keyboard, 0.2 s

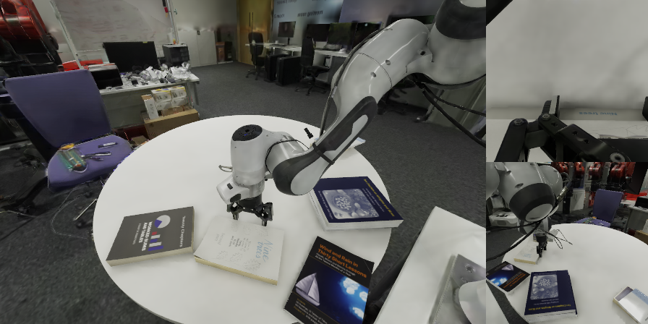R 6 550 402, 1 100 1, 96 0 -28, 87. Camera 562, -2 60 80, 100 3 0

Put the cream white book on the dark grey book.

> a8 s29 i1
